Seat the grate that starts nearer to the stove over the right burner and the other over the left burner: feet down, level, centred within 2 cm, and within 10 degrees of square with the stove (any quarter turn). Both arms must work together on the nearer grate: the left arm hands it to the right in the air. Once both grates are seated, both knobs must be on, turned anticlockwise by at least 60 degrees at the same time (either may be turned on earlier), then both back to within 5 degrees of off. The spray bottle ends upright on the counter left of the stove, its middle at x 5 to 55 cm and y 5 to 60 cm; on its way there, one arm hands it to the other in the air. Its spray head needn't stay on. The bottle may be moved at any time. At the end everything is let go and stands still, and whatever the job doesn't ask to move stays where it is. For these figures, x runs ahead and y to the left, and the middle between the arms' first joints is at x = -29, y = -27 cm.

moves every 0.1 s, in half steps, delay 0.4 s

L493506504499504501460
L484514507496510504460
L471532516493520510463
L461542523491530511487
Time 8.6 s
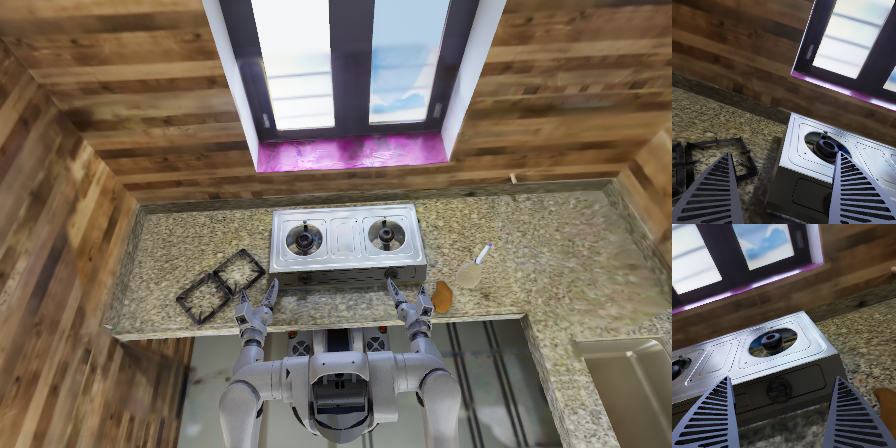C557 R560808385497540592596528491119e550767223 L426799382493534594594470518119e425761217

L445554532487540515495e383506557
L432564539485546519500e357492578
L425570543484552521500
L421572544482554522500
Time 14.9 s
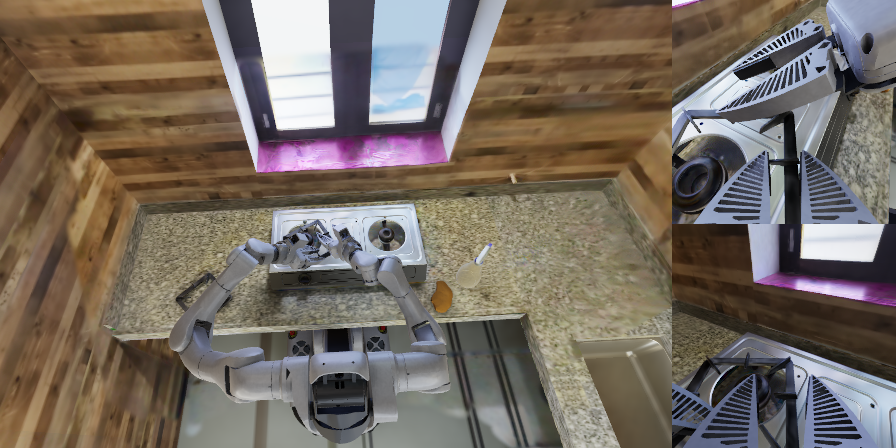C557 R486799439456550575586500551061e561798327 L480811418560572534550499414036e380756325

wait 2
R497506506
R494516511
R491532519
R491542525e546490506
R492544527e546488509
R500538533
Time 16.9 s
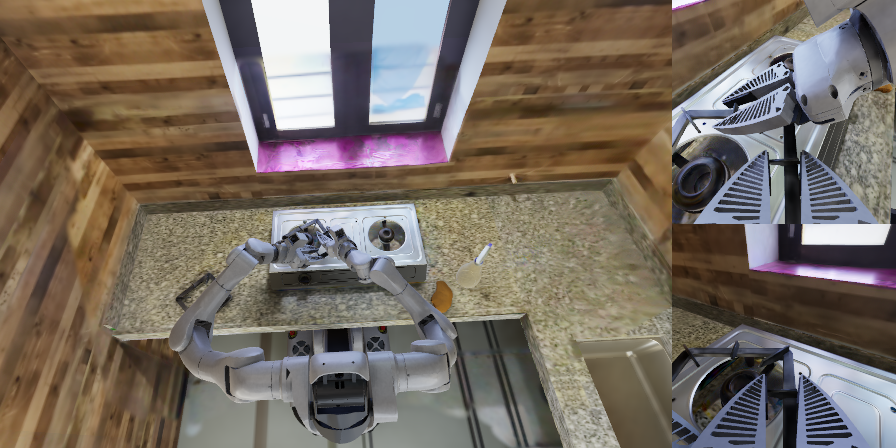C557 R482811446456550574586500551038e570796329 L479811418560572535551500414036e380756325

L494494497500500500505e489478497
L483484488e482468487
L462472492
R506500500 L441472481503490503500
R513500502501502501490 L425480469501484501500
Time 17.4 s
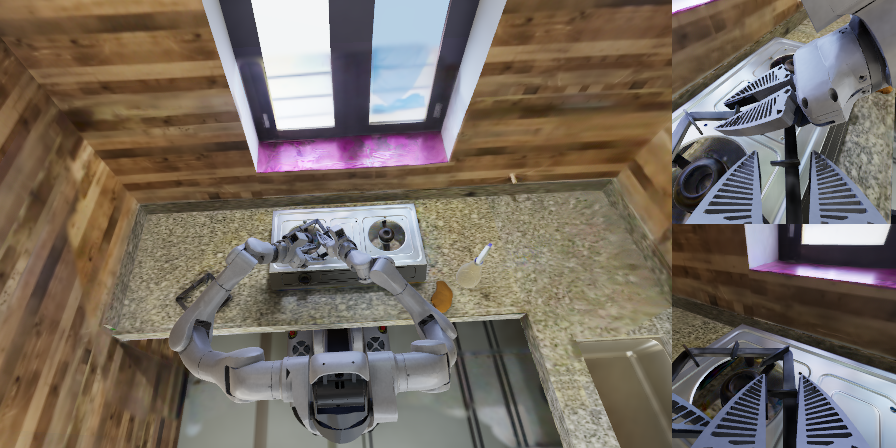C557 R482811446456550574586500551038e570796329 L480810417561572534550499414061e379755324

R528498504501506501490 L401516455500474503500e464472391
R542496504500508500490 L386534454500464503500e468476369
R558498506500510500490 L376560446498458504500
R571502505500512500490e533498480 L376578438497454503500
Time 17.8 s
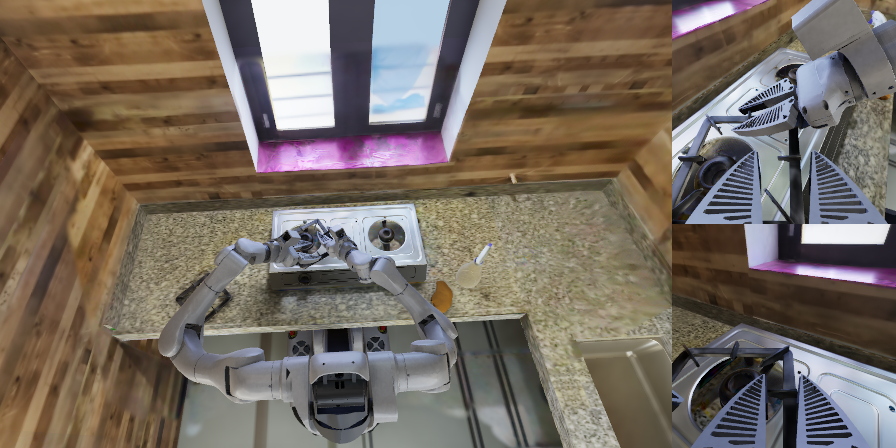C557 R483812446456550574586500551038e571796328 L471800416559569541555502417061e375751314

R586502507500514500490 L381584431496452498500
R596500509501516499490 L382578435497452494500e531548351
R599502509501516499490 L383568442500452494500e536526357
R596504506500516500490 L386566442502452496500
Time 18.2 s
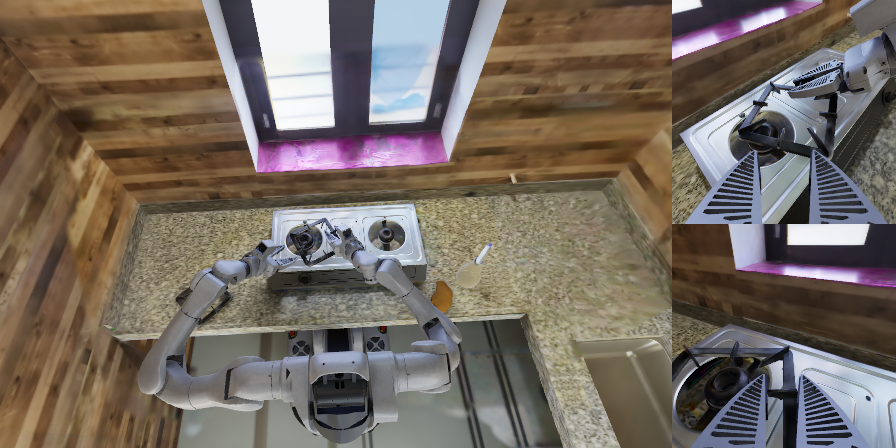C557 R493811447461550577589501545038e575796325 L445801411543566562578508438061e372752288

R596502506499516499490 L382558446504452496500
R596504506499516499490 L380552451506450495500
R599506506500516500490 L379552452507450496500
R597508505500516500490e515502469 L379550452507450496500e566518424
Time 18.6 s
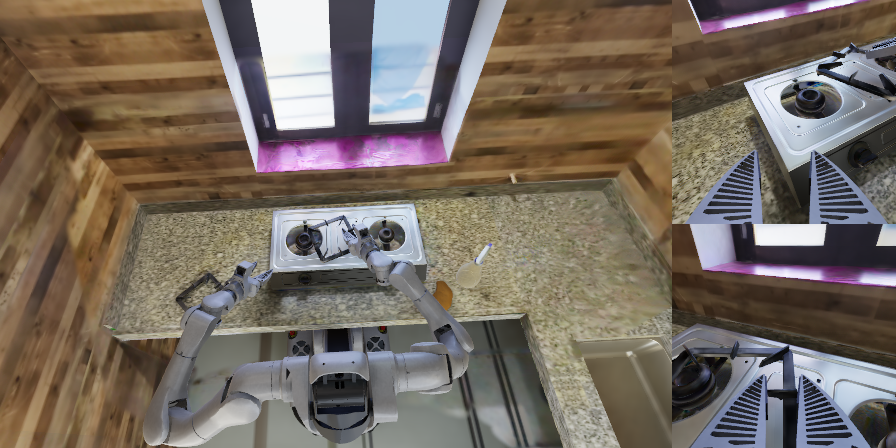C557 R510811449468550581593500536038e581796320 L422811403523564574593508464061e378761264

R592512505499516501490e511504471 L381552452507450496500e563520441
R592516505499516499490 L376554452506450497500
R593518506499516499490 L377552453507450496500
R595520508500516500490 L376550455509450497500
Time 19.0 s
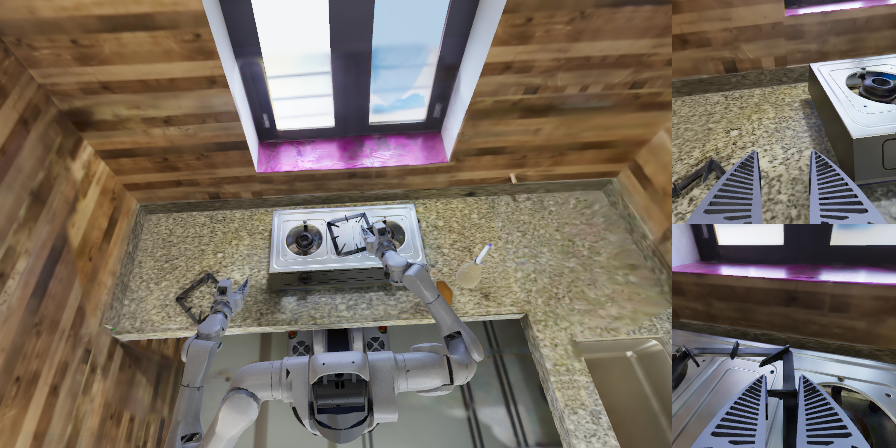C557 R533811452479549584597500524038e587795314 L393820394493558581600507504061e392769243

R588522506500514500490 L381552458509450497500
R579522506499512499490 L384556461509450497500
R565516505499510499490 L405552468509458497500
R555512506501510499490 L423546476507464496500
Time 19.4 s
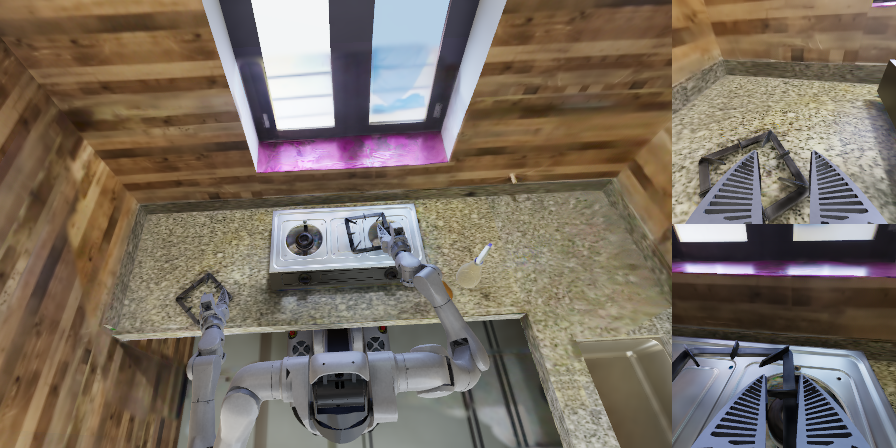C557 R551814453488550586599501513038e590795310 L367830385465554577592505539061e404775237

R539508504501508499490e495504488 L448534483506476497500
R527504502 L469524490503484500500
R514502500 L486516494500492500500
R510502499 L497506500
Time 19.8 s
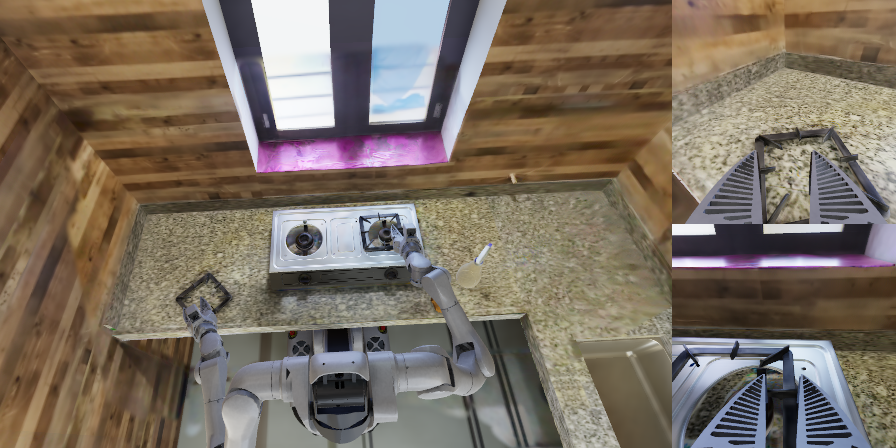C557 R564817454495551586600501506038e592794306 L346840378443551565576501565061e413784240

R508500500
R508498503 L501504499
R508496503 L501504499
R507496502 L501504499
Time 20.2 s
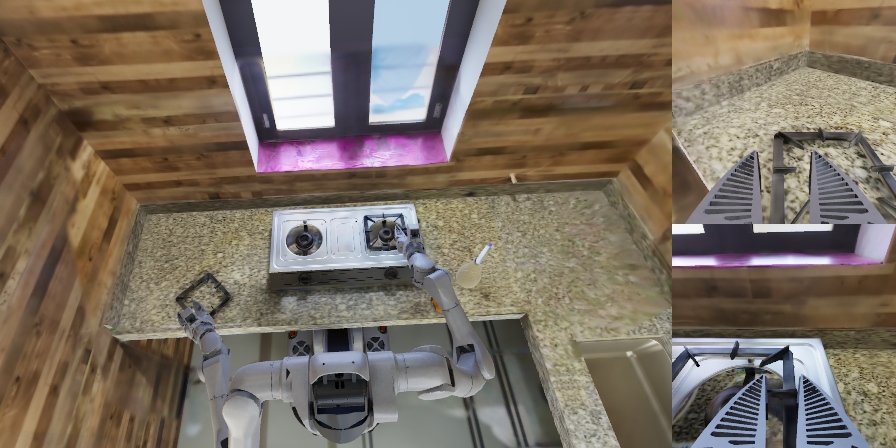C557 R567818454496551586600501504038e592794305 L342843377439550562571500570061e415787242

R504496502 L500504497
L501504499
hold
hold
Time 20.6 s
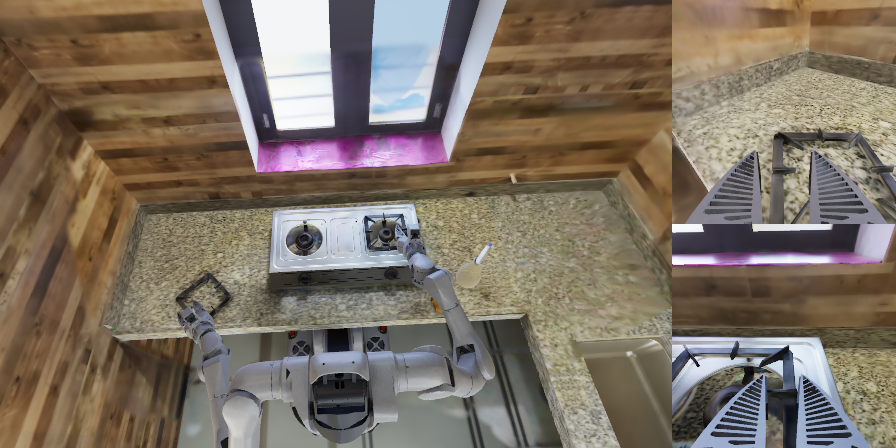C557 R567818454496551586600500504038e592794305 L342843377439550562571500570061e415787243

hold
hold
R501502501 L497508503
R501506501 L494514505
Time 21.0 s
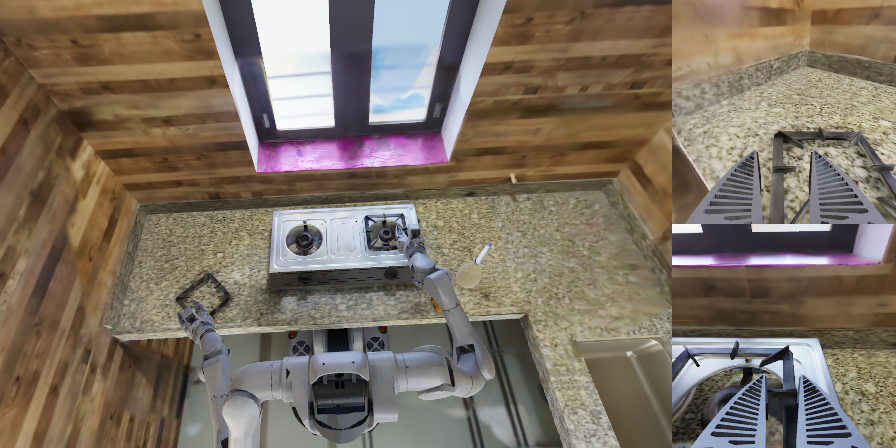C557 R568818454497551586600500504038e592794305 L342843377439550562571500570061e416787243

R501516501 L488526514501498499500
R500524500 L482534522503496500500
R496526498 L479536525
R497524500 L481534523501498501500
R497518500 L485520519
R497514497 L489506518
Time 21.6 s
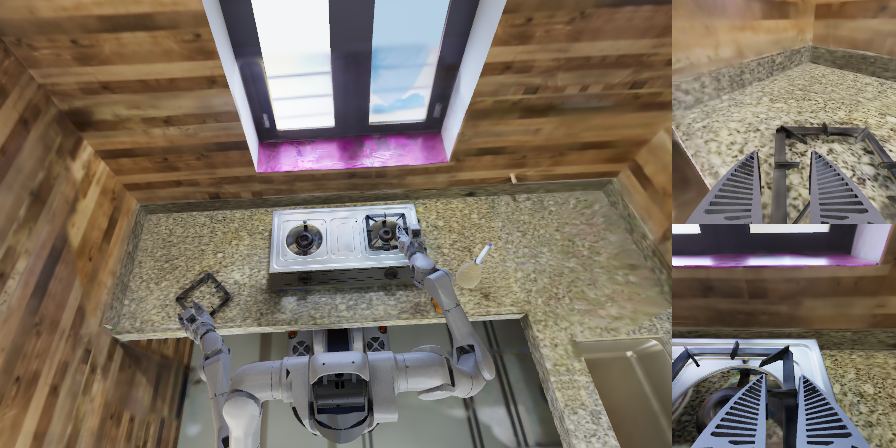C557 R569820455497550587600500504038e592795305 L340849378438550560570500572061e416789246

R496508498 L494498514501502501460
R496508498 L497496511500502500460
R496506498 L497494508500502500460
R496504498 L497494506501502501462
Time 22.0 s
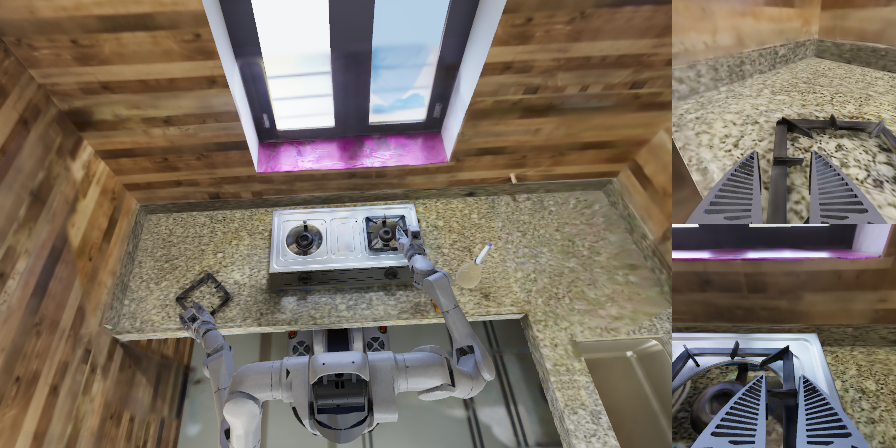C557 R569822455497550587600500503038e592795304 L337856381437550559568500573061e415792250

R496504498 L497494503500502503462
R496504498 L497494503499502501462
R497504500 L497494503
L499494501
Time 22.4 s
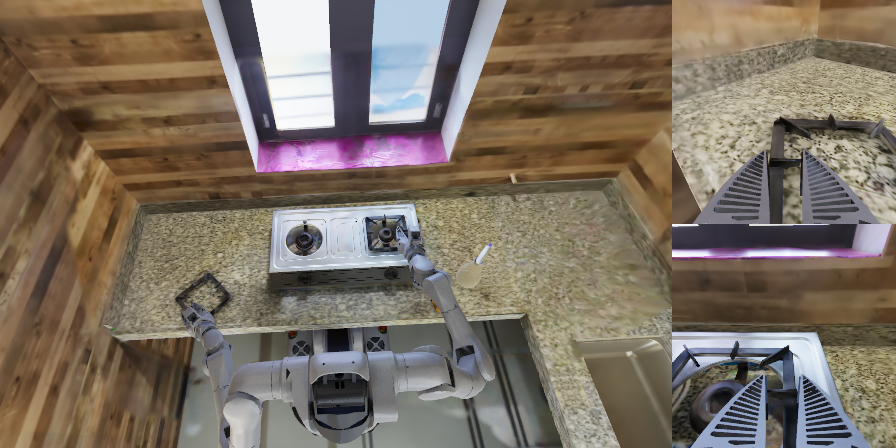C557 R569823455497550586600500504038e592795304 L337856382437550560569499573039e415792251

L499496501
hold
hold
hold
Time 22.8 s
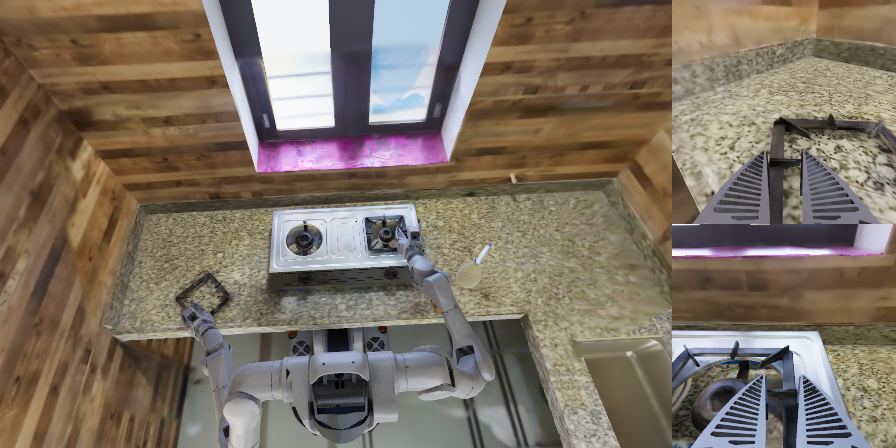C557 R568824455497550586600500504038e592795304 L337856382438550560569500572039e414792251

R500500500500500500523 L501488501
R500498500500500500523 L504476504
R500494497500500500521 L521458513501502501490
R500492494 L533446521500504500490
R504478480 L558434536500510500490
R505468468 L575424548500516500490
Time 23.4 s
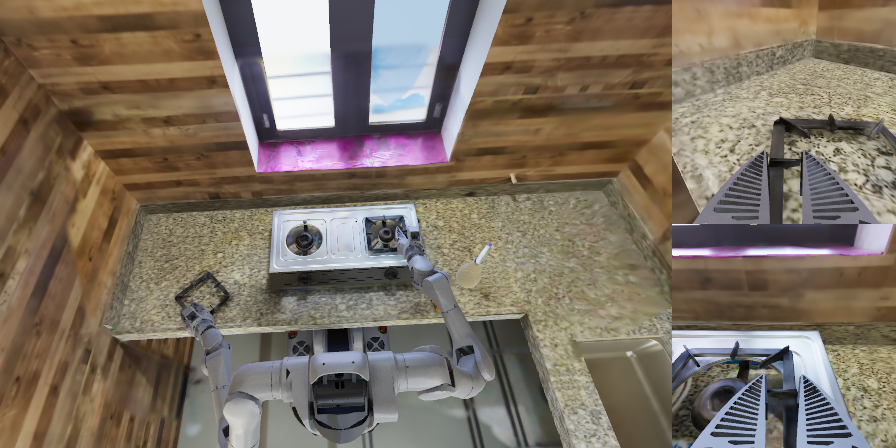C557 R568823455497550586600500504056e592795304 L338853382438550560569500572039e414792251

R513466444500502500500 L594424563501522499490
R521468423501504499500 L604428570500524500490
R530488398501504499528 L608428572501524501490
R540500381503504500528 L606426573501524501490
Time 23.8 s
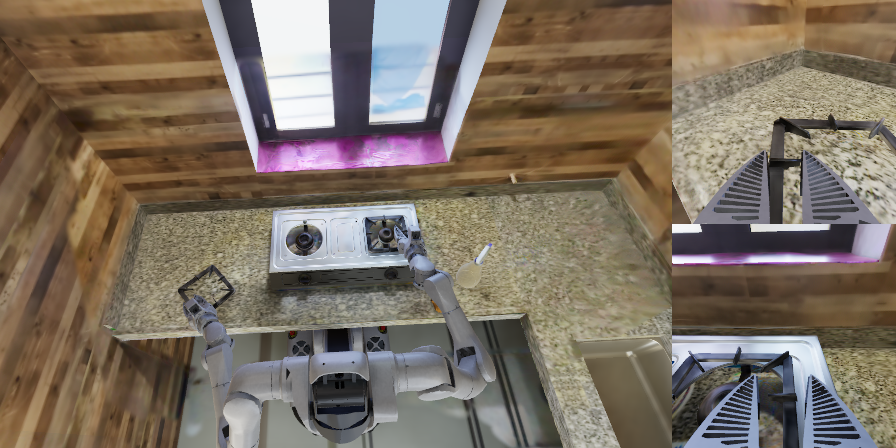C557 R569818452497549587600500504059e593794300 L348840388441550564574500568039e413792252

R544516369503506500514 L608428575501526501490
R550528363504506499500 L608428575501526501490
R552530359506506500500 L609440576503524500490
R555530356504508502500 L612448579503524500490
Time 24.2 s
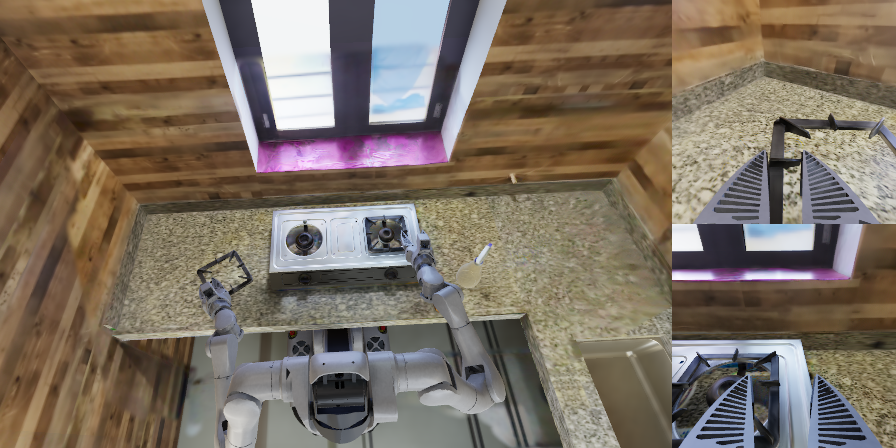C557 R576809435500545589600500500085e595791282 L369827402453551572584500554039e410793258

R564528366504510502500 L615464579501524499490
R572526378504510502500 L615474582501524501490
R591528404506510500500 L617488582501524501490
R609532429506510500500 L615492582501524501490
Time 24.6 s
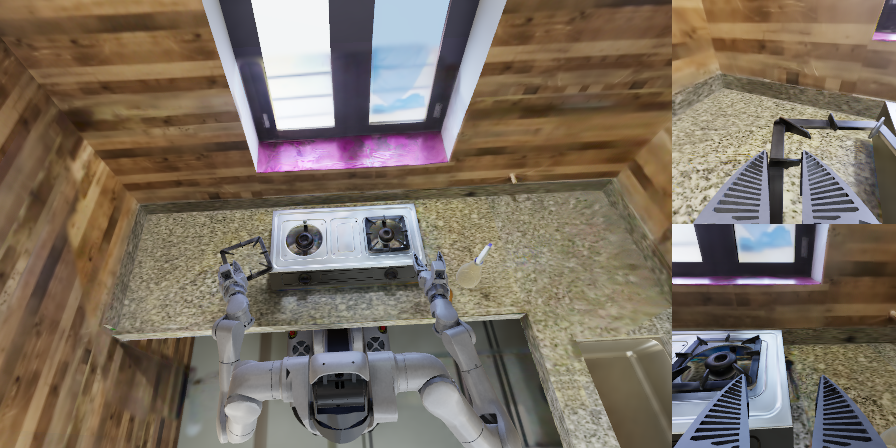C557 R586810413504539592600499496086e592783253 L389817415465551579591500540039e409797270

R624532461507510499500e468508492 L610502580500524500490e487490580
R634532482507510499500e484534518 L610508580500524500490e486486579
R620524497508510500500 L594508571503518500490
R602520504508508500500 L577508562503514500490
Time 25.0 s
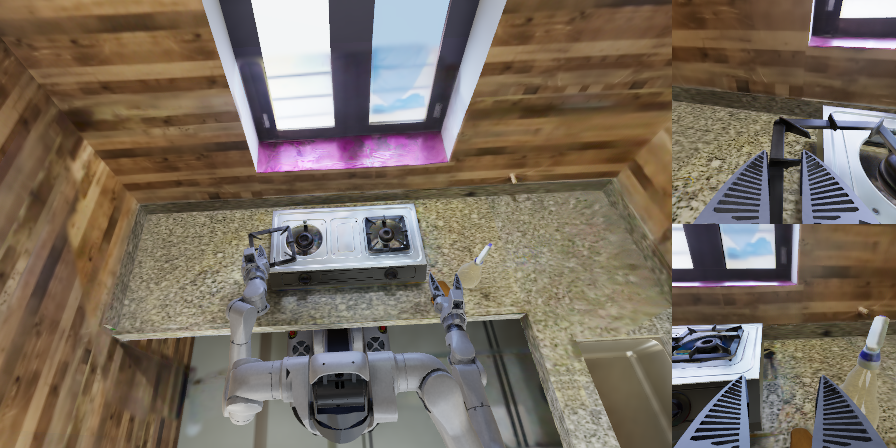C557 R604814392509532594600500490086e581770230 L418814432482551584598500521039e409798289

R571512505506506500500 L552508544503510500490
R548506505504504502500 L531504531503508500490
R525500504 L514500517
R513498502 L504496507
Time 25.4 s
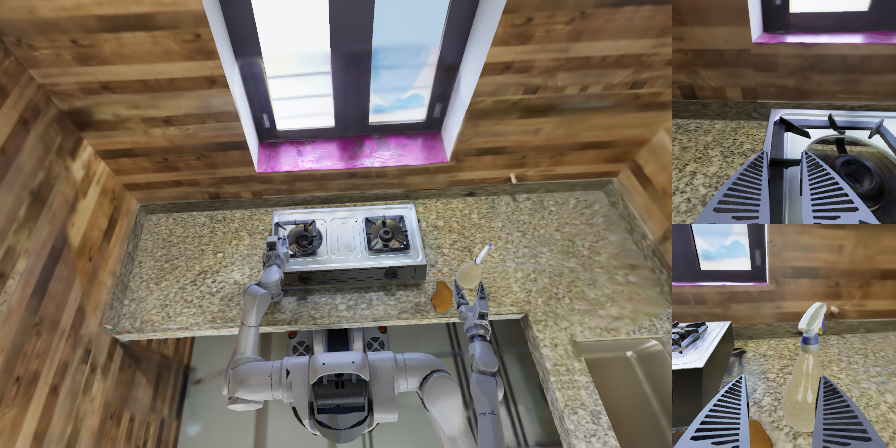C557 R627820389514528595599499485086e579773232 L439818445494551586600500506039e407797302

R504498502 L501496504
R504498502 L501498504
R503498500 L501498504
L501498504
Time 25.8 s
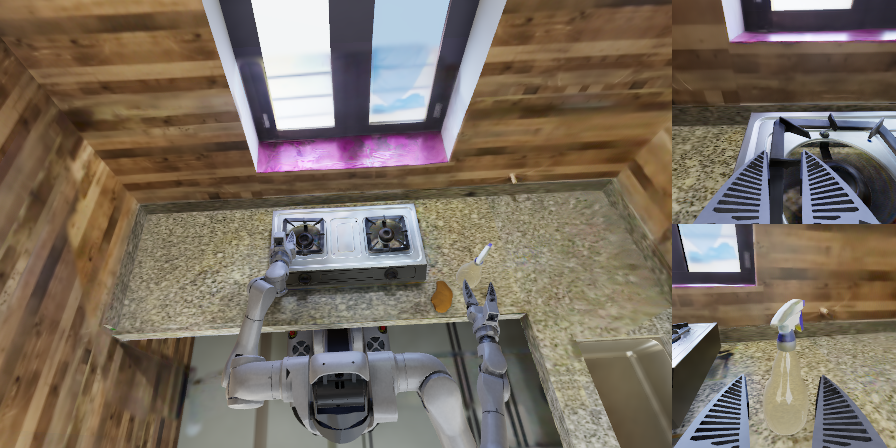C557 R633821390516526595599500484086e580776235 L443818449497551586600501503039e407796306

hold
hold
hold
hold
R503504509 L500504500
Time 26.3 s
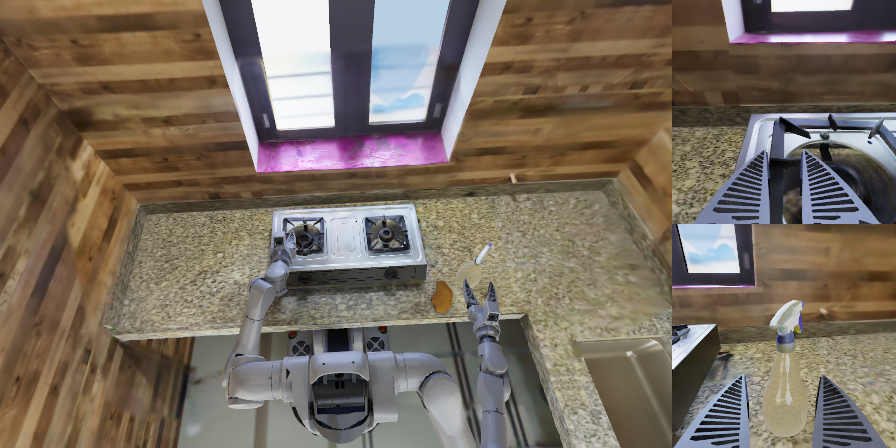C557 R633821390516526595599500484086e580777235 L443818449497550586600500503039e407796306

R505506517 L500508500
R507510534 L501516499
R510514548 L500524497
R510518564 L500524497
R513518573 L499524499
R513516570 L500518497
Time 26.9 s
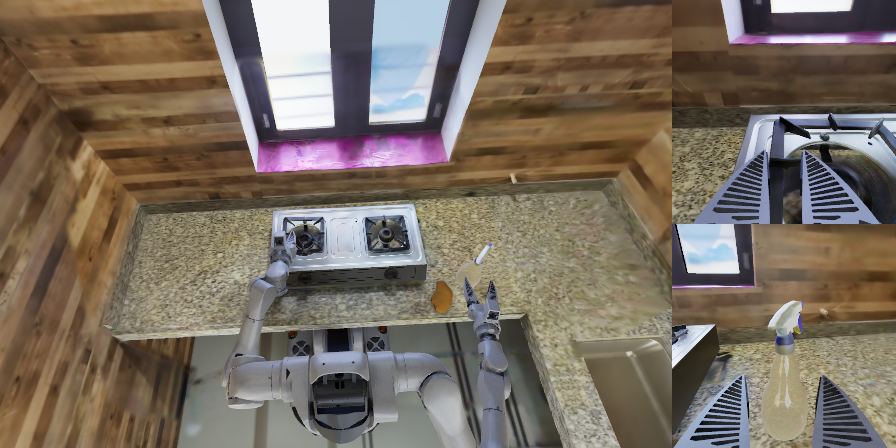C557 R634822393516526595599500484086e582779239 L443819450497550587600500503039e407795306

R511514561 L499512496
R507510543 L500506497
R505506528 L500506497
R502506514500500497460 L499504499
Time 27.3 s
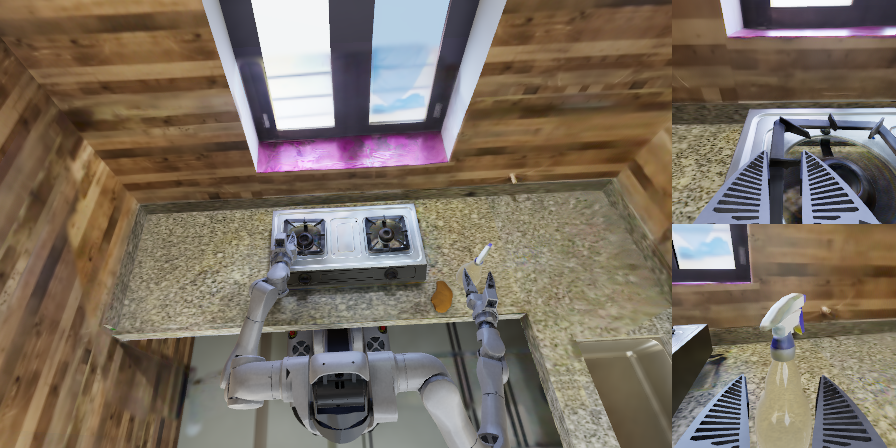C557 R637825406516526595599501484086e586784248 L443823450497550587600500503039e406795305

R501504507499500499460 L499504499
R500502503499500499460
R500502500499500499460
R500502500500502500460
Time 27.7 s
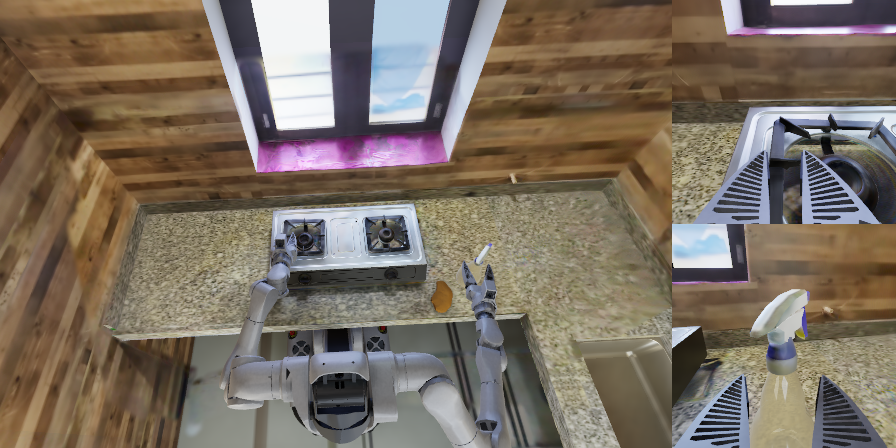C557 R638827412516525595599501484066e588788254 L443823450497550587600500503039e406795305

R500502500500502500460
R497502500500500500460
hold
hold
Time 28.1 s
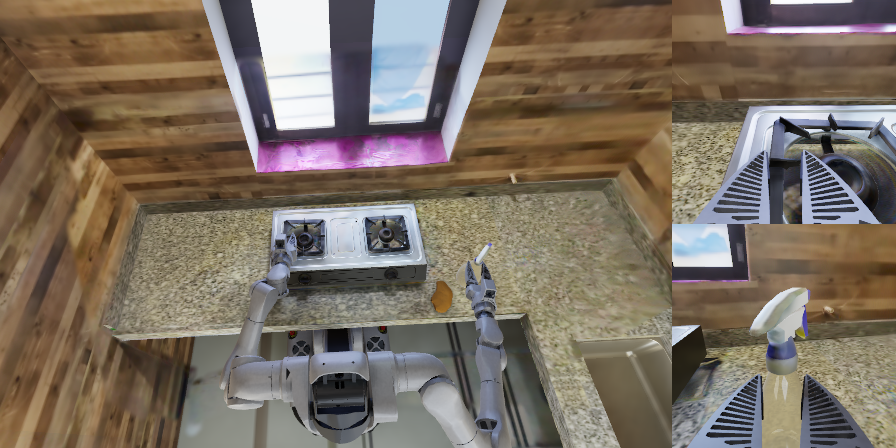C557 R638827412516526595599500483049e588788255 L443823449497550586600500503039e406795304

R497492500 L500500500500500500523
R496480501 L500500500500500500523
R493458498 L501496499500500500521
R489438497501498499490 L500492494499500501505
R469422496500492500490 L503478483
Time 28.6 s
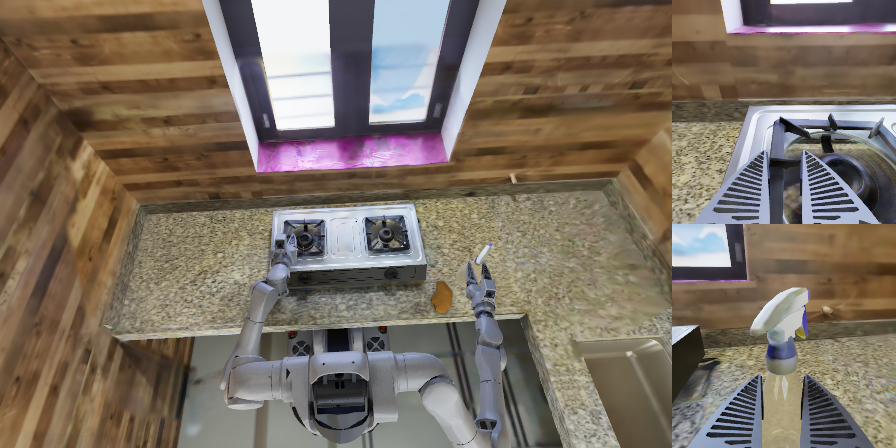C557 R637826413516526595599501483049e588787254 L443824449497550586600500503040e406795304

R454410494500490500490 L508464473500502500500
R430408492500484500490 L528454454503510497500
R414410490499480501490 L540452438504516496500
R397418489499476501490 L557456420506528497500e448476436
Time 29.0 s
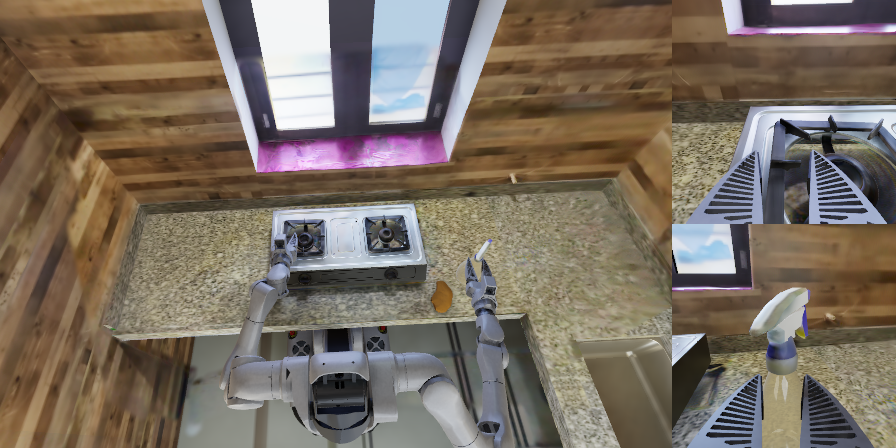C557 R634815413514526596599500486049e590784251 L442821448497550586600502503060e406796303

R387428490500472500490 L570460408507536496500e429460421
R380444489500472500490 L577470398510540496500
R374456489500474500490 L589482390513546496500
R367474487499474501490 L590494383513548496500
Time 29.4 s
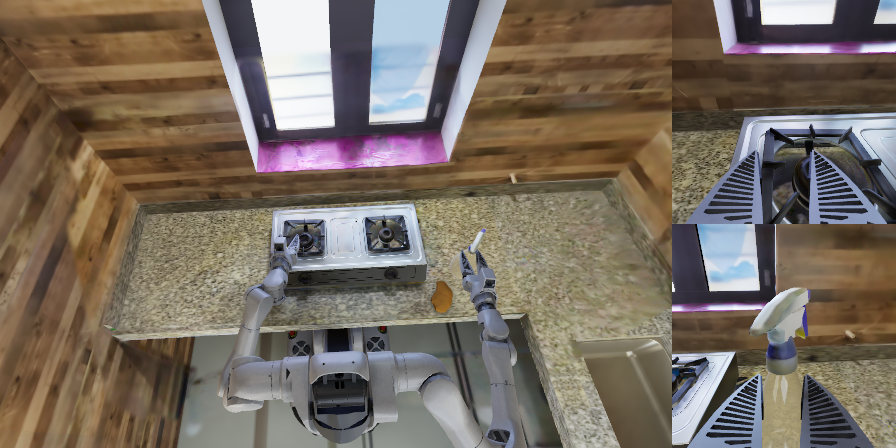C557 R618796411502525597600500498049e594777246 L450810437509546588600498491060e401793295

R363484488499474501490 L592502379510548496500
R359494487500474500490 L589510379510546496540
R359496487500474500490e504504507 L583512381512544495540
R362492489500474500490e508508517 L567514399509538495540
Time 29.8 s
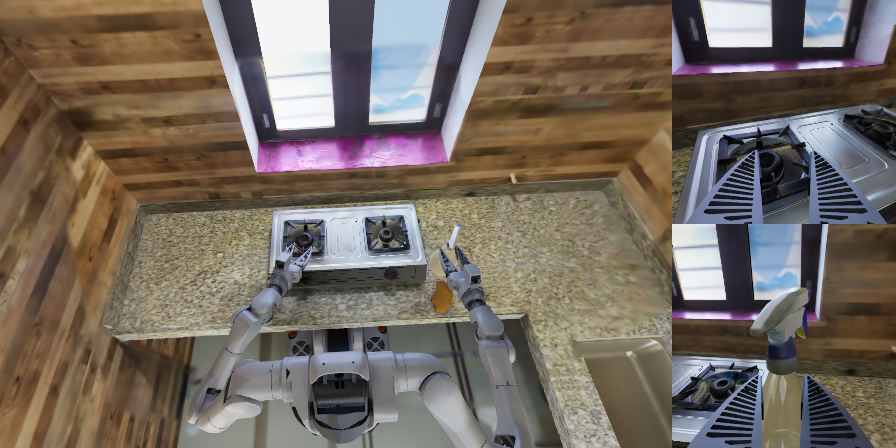C557 R593786409484525595599500517049e597773244 L467802417538536585592497460060e388781277

R359492489500472500490 L551514417504530496525
R362490489501474499490 L532508446503520497513
R363492491503474500490 L521506467501512499500
R363490491503474500490 L509504486
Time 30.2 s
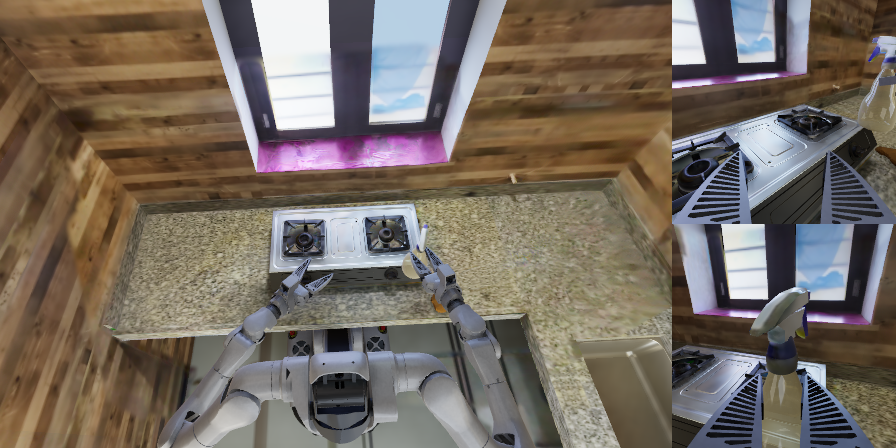C557 R564786406466526590594501535049e599772245 L485802395565526572574499433108e382769264

R364488492503474497490 L502504496
R366488491501474499490 L499504499
R369486491503476500490 L499504499
R391486495504480499490 L499504499
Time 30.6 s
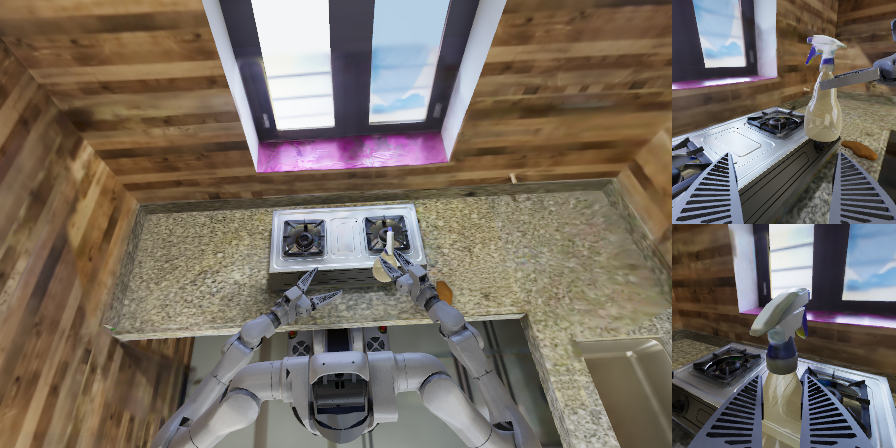C557 R535787404450526582586502552048e603774254 L490802387572524565567500426119e380765261

R411484498503482500490
R441486501503488500490
R466488504504494499490
R484494504
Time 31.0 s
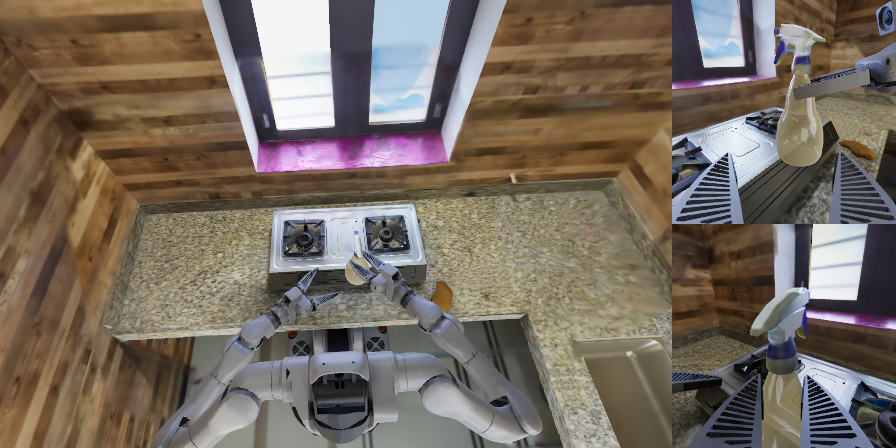C557 R509787401437527573576501565048e608777268 L490803387572524565567500426119e380765261

R498494504
R503498503
R501498501
hold
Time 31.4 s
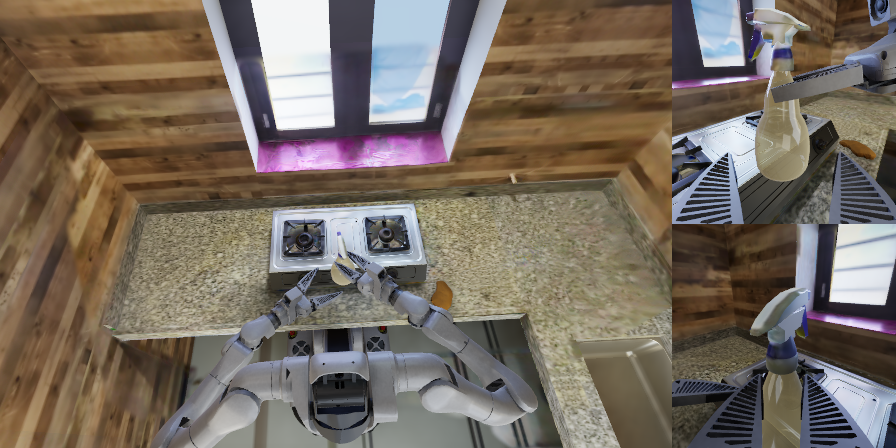C557 R500785401433526569572500570048e610778277 L490803386572524565567500426119e380765261

L505502506
L512506513
L522510529
L528514539
L534512551
L539512557
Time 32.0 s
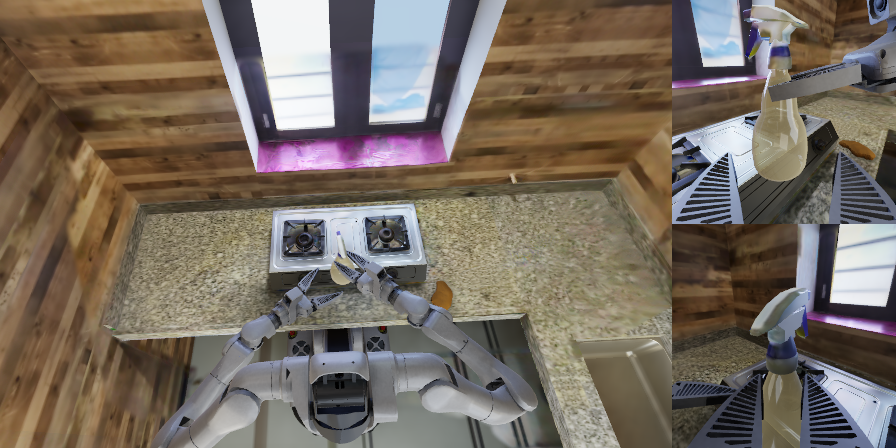C557 R500785401433526569572500570048e610778278 L491803387572524565567499426119e381766263

L531506553
L524500549
L517498533
L509496522
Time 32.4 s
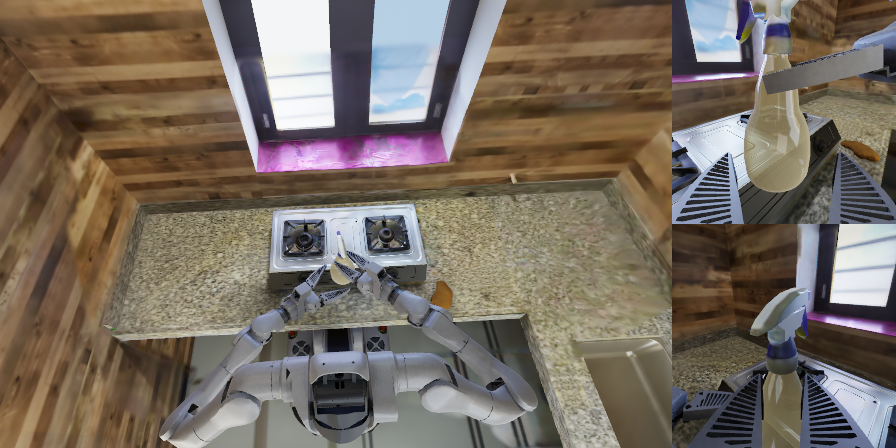C557 R500785401432526569572500570048e610778278 L500808394573525564566499425119e382774273

L505498512501498499460
L501498507501498499460
L501496504501500499460
L501494504501500499460
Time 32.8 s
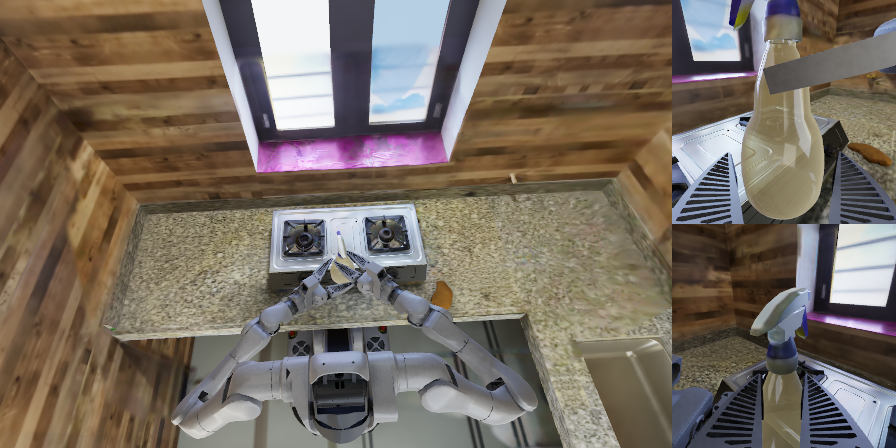C557 R500785401433526569572500570048e610778278 L503809400572525564566500425119e385779280

L501494504499498499460
L501494504499498499460
L501496504
L500496503
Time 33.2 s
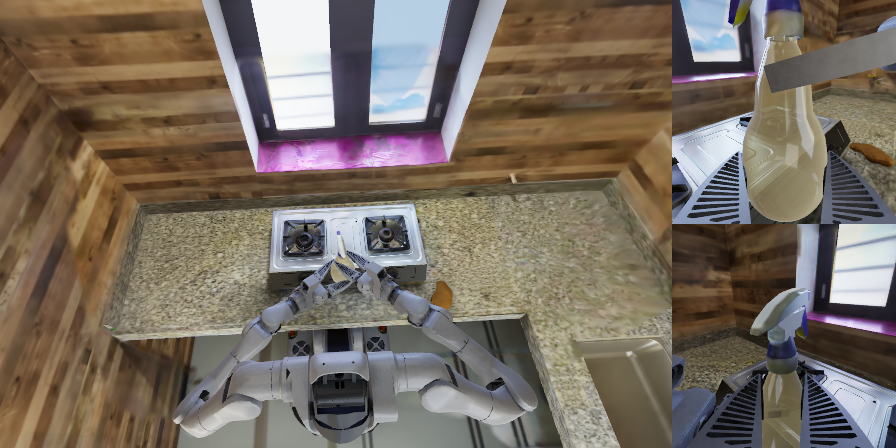C557 R500785401433526569572500570048e610778278 L503810400572524565567501425097e385779281

L500496503
L500496503
R499502499499500501534
R499502499499500501534
